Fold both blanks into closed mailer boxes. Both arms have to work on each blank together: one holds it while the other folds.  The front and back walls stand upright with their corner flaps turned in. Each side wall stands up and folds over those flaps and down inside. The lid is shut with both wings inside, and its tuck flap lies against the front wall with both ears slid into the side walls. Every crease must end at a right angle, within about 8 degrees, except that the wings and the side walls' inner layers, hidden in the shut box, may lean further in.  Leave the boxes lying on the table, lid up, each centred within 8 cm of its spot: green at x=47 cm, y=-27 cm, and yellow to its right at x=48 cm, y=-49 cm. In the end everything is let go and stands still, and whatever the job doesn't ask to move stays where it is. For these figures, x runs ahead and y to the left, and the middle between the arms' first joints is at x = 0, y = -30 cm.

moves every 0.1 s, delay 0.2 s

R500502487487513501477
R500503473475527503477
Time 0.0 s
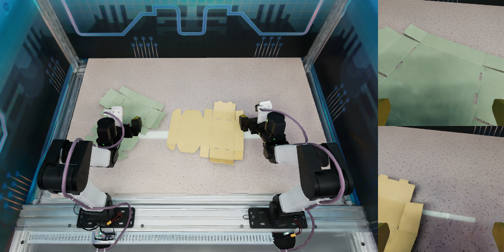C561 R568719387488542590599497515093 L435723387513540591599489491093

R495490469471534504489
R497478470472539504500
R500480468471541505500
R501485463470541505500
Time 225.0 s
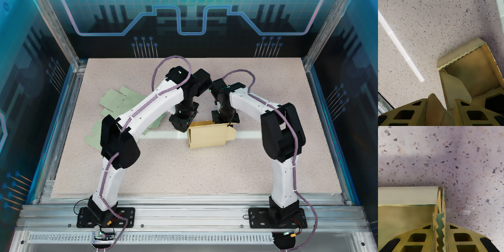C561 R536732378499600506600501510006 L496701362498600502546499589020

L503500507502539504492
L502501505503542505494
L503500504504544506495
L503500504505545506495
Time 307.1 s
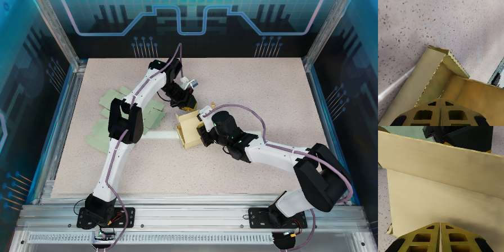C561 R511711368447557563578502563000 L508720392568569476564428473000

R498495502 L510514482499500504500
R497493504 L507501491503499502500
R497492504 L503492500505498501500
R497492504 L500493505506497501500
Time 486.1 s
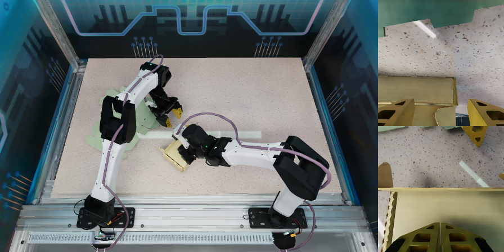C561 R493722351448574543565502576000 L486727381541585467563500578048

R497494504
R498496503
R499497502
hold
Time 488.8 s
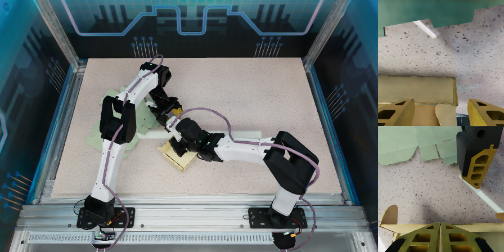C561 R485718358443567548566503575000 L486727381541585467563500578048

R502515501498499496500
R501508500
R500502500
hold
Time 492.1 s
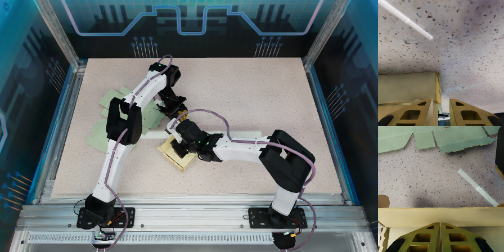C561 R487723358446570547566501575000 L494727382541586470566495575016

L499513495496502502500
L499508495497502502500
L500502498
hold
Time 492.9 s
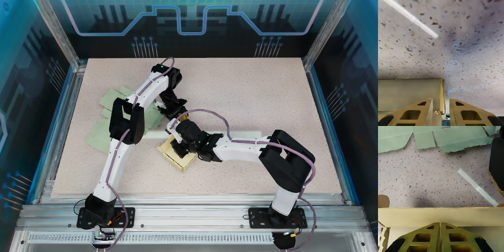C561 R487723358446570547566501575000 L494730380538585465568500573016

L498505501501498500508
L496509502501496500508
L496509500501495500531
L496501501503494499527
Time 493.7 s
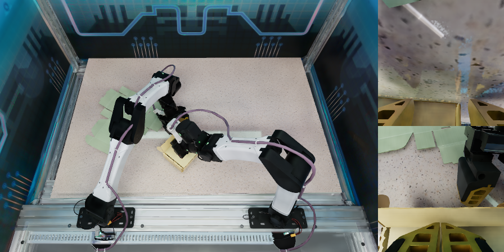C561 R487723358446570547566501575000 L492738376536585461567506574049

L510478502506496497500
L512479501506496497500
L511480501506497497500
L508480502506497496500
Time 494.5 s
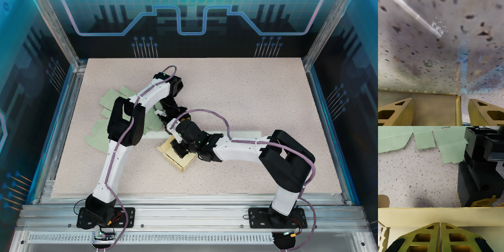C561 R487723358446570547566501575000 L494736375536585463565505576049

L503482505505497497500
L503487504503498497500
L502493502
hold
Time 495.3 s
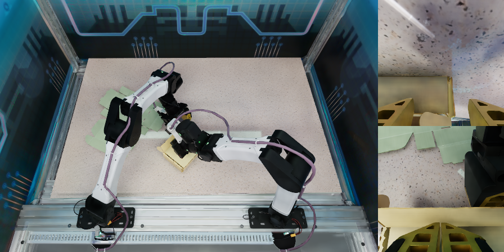C561 R487723358446570547566501575000 L495731376540586468564499577049

L500502499
L500503500
L500503499
L499503500
L499503500
L501502501
L503502502
L502502504500500501495
L502503505500500501495
L501504505499501501490
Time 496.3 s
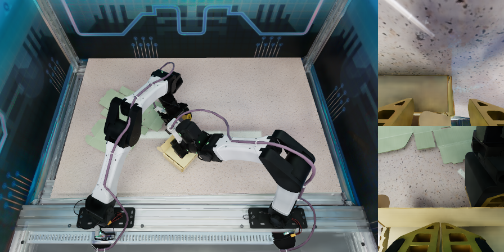C561 R487723358446570547566501575000 L495731377541586468564498577048

L500506504498502501493
L499508502497503502490
L498508499497504502491
L498507498497504502490
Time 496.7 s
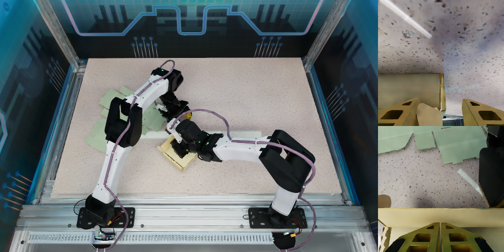C561 R487723358446570547566501575000 L496730379541586470564496577037

L497507498497504502491
L498506498498504502490
L498507498498504502492
L498507497498503502495
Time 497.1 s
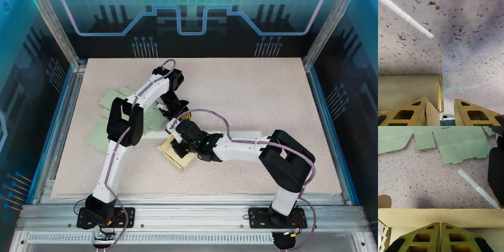C561 R486723358446570547566501575000 L497730379541586469565497576020

L497508498498502502500
L497508498497502502500
L497508498497502502500
L497508498498502502500
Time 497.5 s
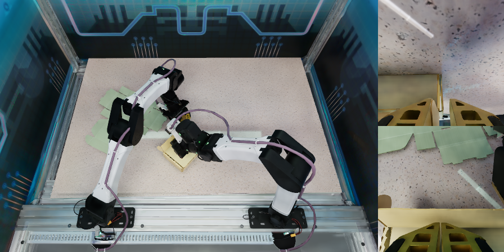C561 R486723358446570547566501575000 L497730379541586468565497576016

L498507497498502502500
L498504498
L498502499
hold
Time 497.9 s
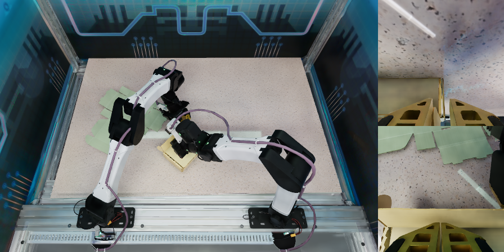C561 R486723358446570547566501575000 L497732379540585466566499575016

hold
hold
hold
hold
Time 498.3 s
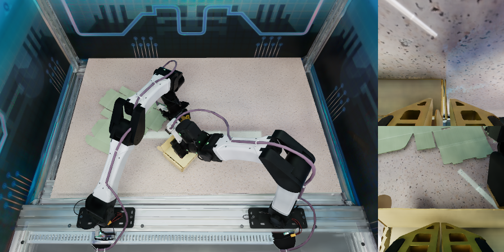C561 R486723358446570547566501575000 L496732378539585465567500574016

hold
L500500501500500500495
L500499500500500500495
L500499500500500500493
L500500499500500500494
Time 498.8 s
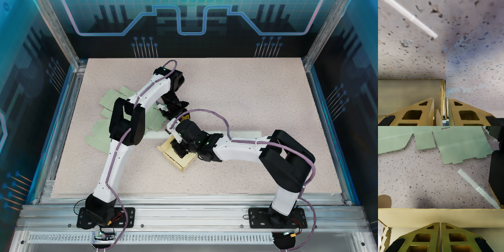C561 R486723358446570547566501575000 L496732379539586466567499574011

L500500500500500500495
hold
hold
hold
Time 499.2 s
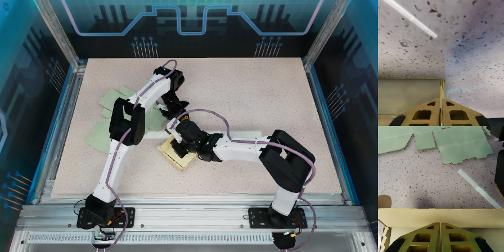C561 R486723358446570547566501575000 L496732379539586466567499574001

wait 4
L500500500500500500523
L500500500500500500523
L500500500500500500514
hold
hold
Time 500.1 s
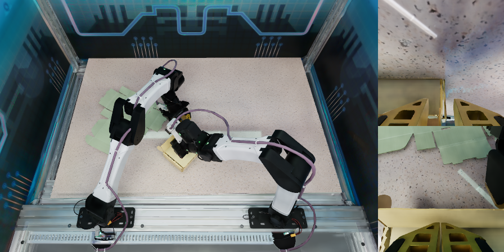C561 R486723358446570547566501575000 L496732379539586466567499574023

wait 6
L499500500
L495498503502501502500
L491496507503501503500
L488494511505501503500
L488492514507500503500
L483493511506500501500
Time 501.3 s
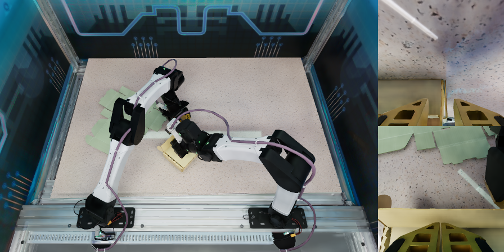C561 R486723358446570547566501575000 L495731379537587467568499573023

L479492510507499498500
L472491495505499498500
L467488482505498498500
L468480477506499497500
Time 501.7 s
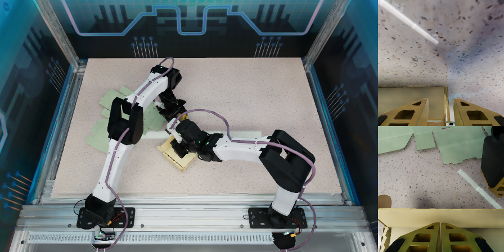C561 R486723358446570547566501575000 L490733380535588467568501573023

L470477478508499496500
L473481479509500496500
L473487476508500496500
L474490475507500497500
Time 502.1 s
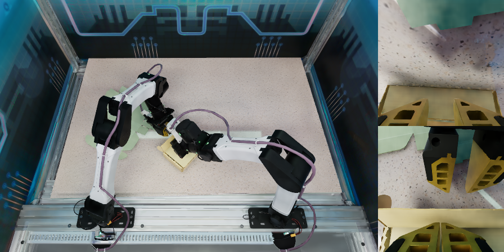C561 R486723358446570547566501575000 L478731367534587464566505575023

L474490476507500497500
L482491482507500496500
L490491486506500496500
L497492495506500496500
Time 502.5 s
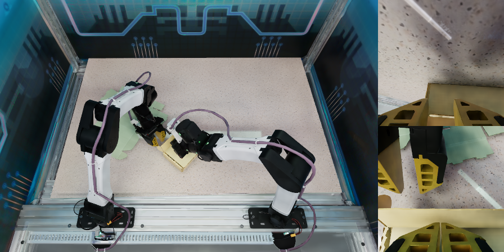C561 R486723358446570547566501575000 L469730356535586462566506575023

L499493500506500497500
L500492503507500497500
L500492503506499497500
L500491503506499497500
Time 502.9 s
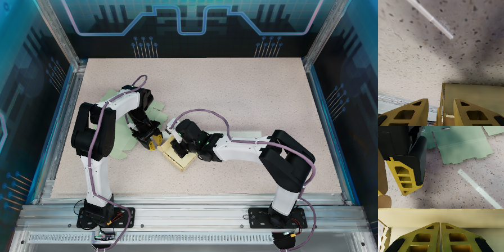C561 R486723358446570547566501575000 L468731354535586462567505574023

L500491503506499497500
L501491503505499497500
L501495503503499498500
L501499501
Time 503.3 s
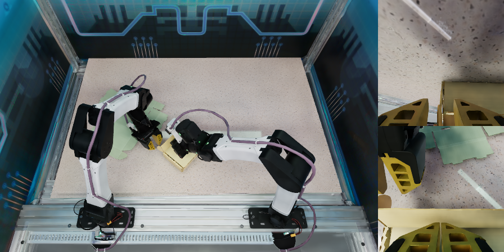C561 R486723358446570547566501575000 L468729355536586465567502575023

hold
hold
hold
hold
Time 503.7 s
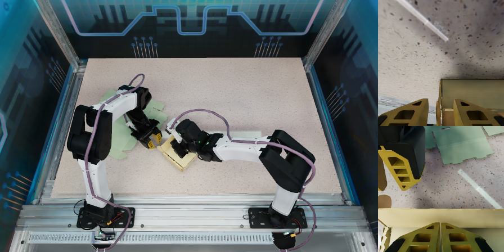C561 R486723358446570547566501575000 L468729355537587467566500575023

L504501498
L507503496
L509504494
L510504493
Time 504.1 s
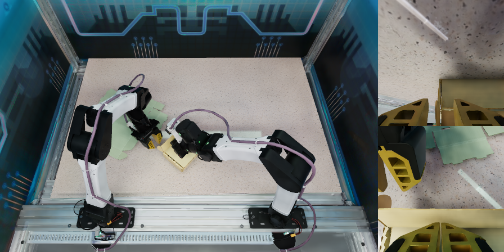C561 R486723358446570547566501575000 L468729355538587467566500575023

L511503493
L512502493
L511501494
L511501493
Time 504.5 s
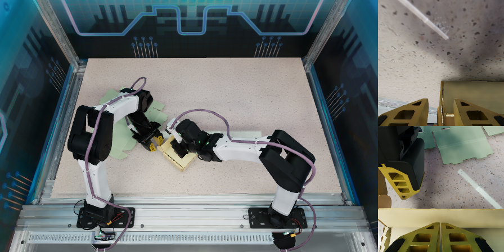C561 R486723358446570547566501575000 L469731353538586467566500575023

L509500495
L507499497
L505499499
L504499499
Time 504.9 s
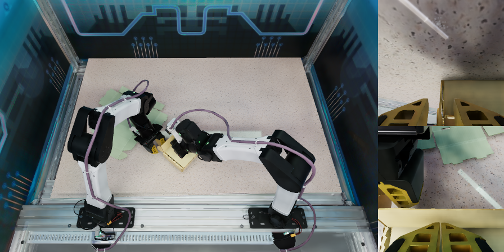C561 R486723358446570547566501575000 L471731351538586467566500575023

L504499498500500500495
L503498498500500500495
L502499499500500500490
L501499499500500500493
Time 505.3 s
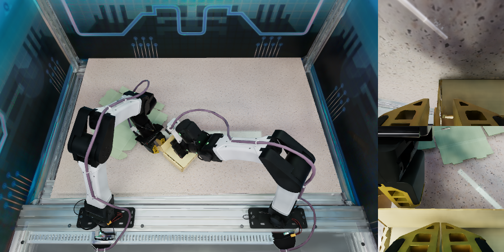C561 R486723358446570547566501575000 L472731351538586467566499575019

hold
hold
hold
hold
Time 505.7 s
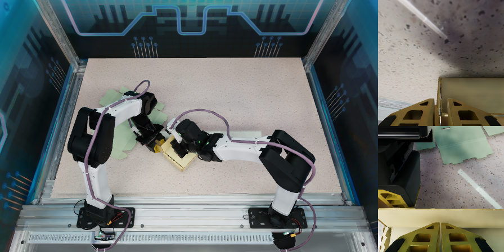C561 R486723358446570547566501575000 L472731351538586467566499575012

L500500500500500500495
L500500500500500500495
L500500500500500500495
L500500500500500500495
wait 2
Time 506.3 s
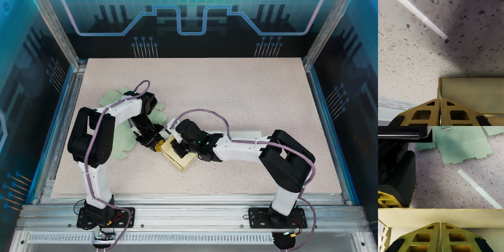C561 R486723358446570547566501575000 L472731351538586467566499575001

hold
hold
L500500500500500500505
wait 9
L500500500500500500523
L500500500500500500523
L500500500500500500514
hold
hold
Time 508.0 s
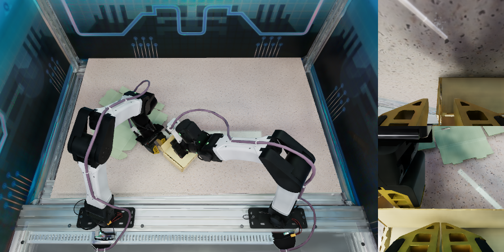C561 R486723358446570547566501575000 L472731351538586467566499575023

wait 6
L499500499
L495498503
L491496506500501500500
L487494510
L484492512
L483491520499501501500
R501501500 L484493524
R499499501 L494499531496501502495
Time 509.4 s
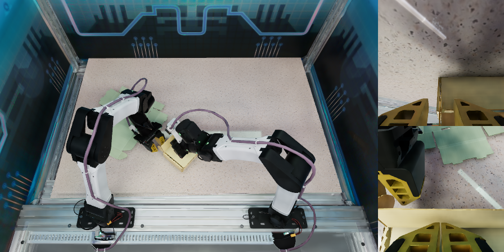C561 R486723358446570547566501575000 L470728354540587470565497576023

R497496503 L502507534494501503495
R495497505 L509510536493502504490
R493499506 L511510537494502504490
R494504505 L505509523495501503492
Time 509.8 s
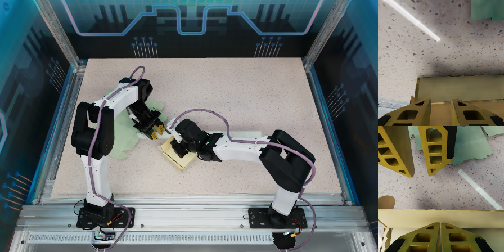C561 R486721359445569547566501575000 L472726368541587472565494576015

R496510504 L500510506494501504495
R496513504 L496510494492501504495
R496513505 L496511495493501504500
R496512505 L496511497494501503500
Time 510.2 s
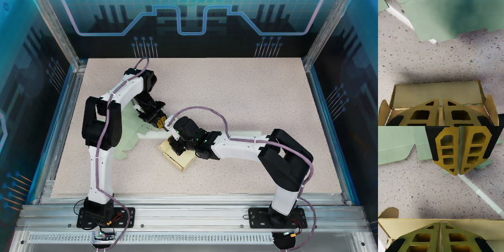C561 R484721360445568547566501575000 L474726375541587472565494576000

R496512505 L497512497495501503500
R496511505 L497512498495501503500
R496510505 L497510498496501503500
R497508505 L497507499497501503500
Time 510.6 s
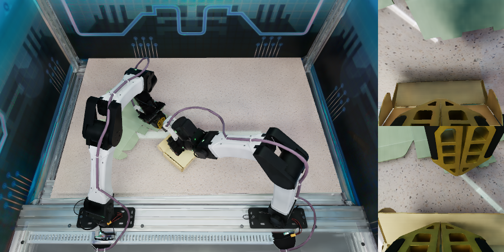C561 R483724361446570547566501575000 L474727374540586470565496576000

R497506505 L497502499
R496505505 L498500500
R496505505
R496504505
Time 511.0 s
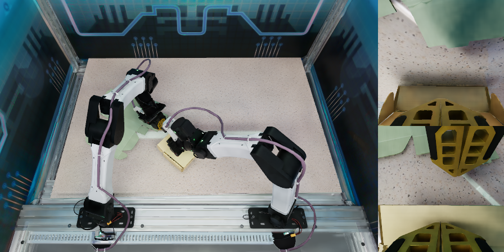C561 R483725361446571546566501575000 L473729374539586467565500576000

R496503505
R496502505
R496502505
R496502505
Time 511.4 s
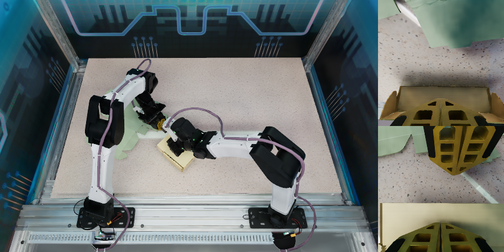C561 R483725361447571546566501575000 L473729374538587467565500576000

R497502504
R499500503
R499499502
hold
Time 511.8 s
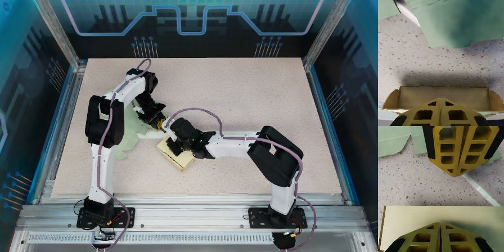C561 R482726362446570547566501575000 L473729374538587467566500576000

hold
hold
hold
hold
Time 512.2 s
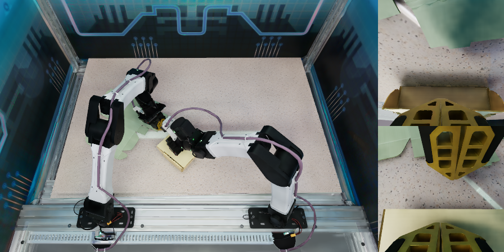C561 R482726362445570547566502575000 L473729374538587467566500575000

R505496497
R509491494499501499500
R522490484498501498500
R534489475497501497500
R545489467496501496500 L505493498501499501500
R548494463495501494500 L511486496503498503500
R550502463494501493500 L516486491503498503500
R551509462493501491500 L518486489504498502500
